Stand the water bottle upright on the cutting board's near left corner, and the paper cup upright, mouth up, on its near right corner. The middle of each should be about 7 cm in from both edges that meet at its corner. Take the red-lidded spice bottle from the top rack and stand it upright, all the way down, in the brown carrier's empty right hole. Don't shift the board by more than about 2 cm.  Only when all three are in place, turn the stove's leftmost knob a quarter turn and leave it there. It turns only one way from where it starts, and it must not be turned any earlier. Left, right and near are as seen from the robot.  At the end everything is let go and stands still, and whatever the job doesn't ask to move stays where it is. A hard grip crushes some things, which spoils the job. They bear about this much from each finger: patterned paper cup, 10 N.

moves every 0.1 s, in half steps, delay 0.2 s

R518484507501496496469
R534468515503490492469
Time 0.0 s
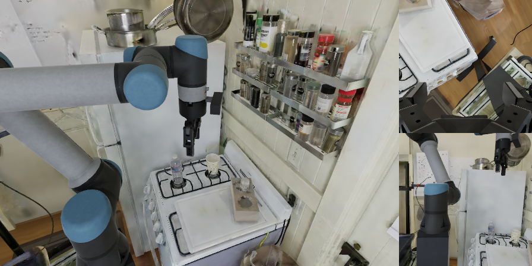C533 R498602388500600498484498401084

R563442527504482485470
R575428534507478482486
R587418538506476479500
R586420540508476481500
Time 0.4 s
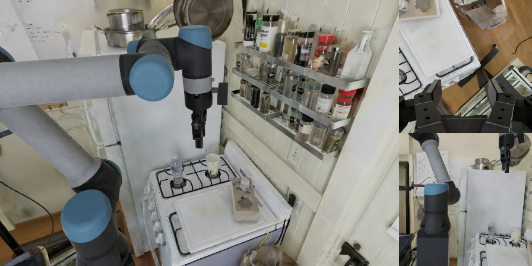C533 R509591392510600502494502400054

R586422540505476481500
R586420540507474482500
R587420538506474479500
R587420538508474481500
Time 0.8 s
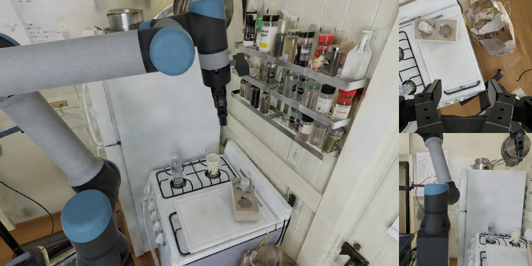C533 R523578398520598507508505400054

R585422537506476479500
R584420539507476482500
R586420540506476479500
R586420540508476481500
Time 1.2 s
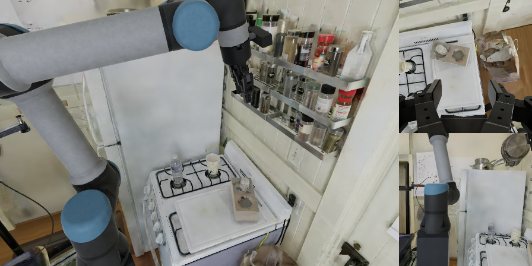C533 R541561406532593516527508404054

R587422538506476479500
R585420537505476481500
R587420538505476481500
R587420538508476481500
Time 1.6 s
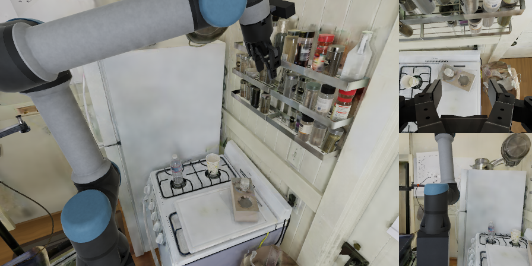C533 R557546413540588525542507409054

R587422538508476481500
R587422538506474479500
R587420538505474481500
R588420537506476479500
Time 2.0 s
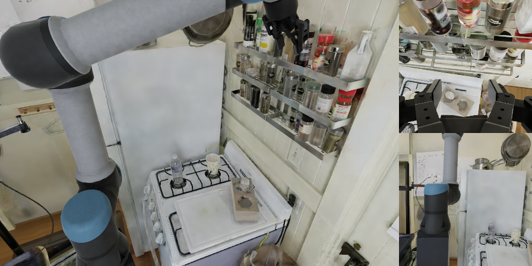C533 R572531421546581536556505417054

R575432531505480484500
R563444527506482487500
R542464518503488492500
R531476512502492494500
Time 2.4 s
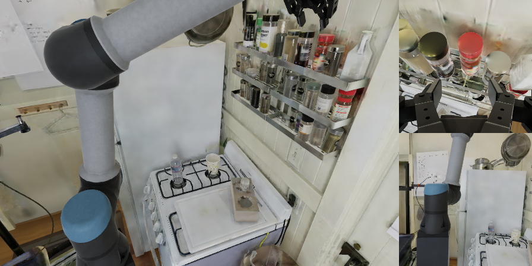C533 R584519426549575544566501425054

R515494504
R509500502
R503504500
R502504501
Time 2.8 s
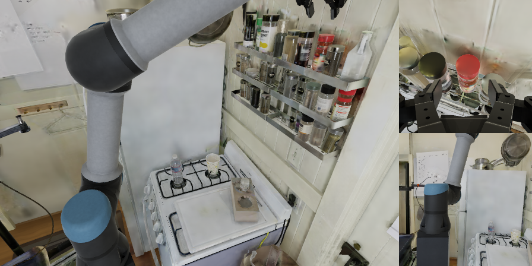C533 R588516427550573546568500427054

R500504500
R500506500
hold
hold
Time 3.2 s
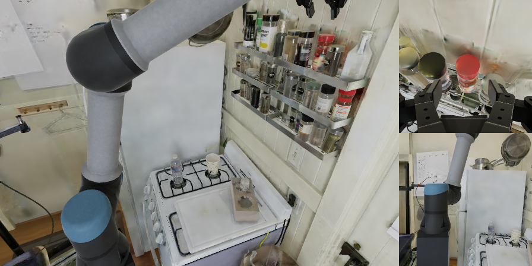C533 R588516427550573546568500427054

hold
hold
R509514507
R522528515
R537548527
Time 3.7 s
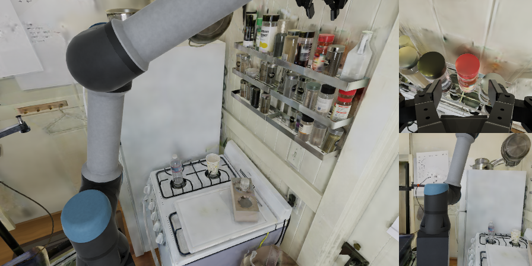C533 R589517428550573546568500427054

R545560533
R545562536
R539556534
R530544526
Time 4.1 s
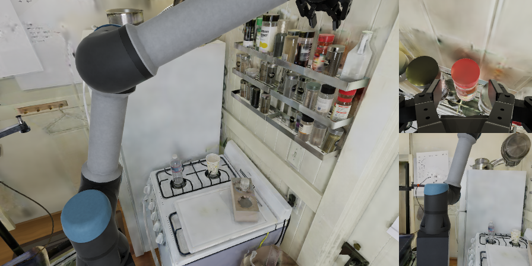C533 R596526433550573546568500427054

R524538521
R516526515
R511520512
R505510507
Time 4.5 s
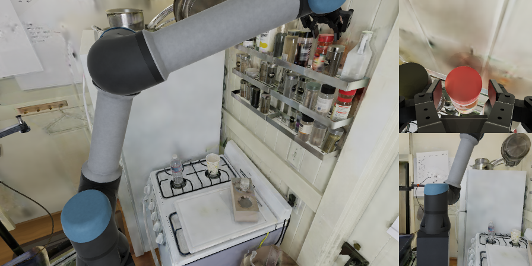C533 R600533437550573546568500427054

R503506502
R503504502500500500460
R503504502500500500460
R503504502500500500460
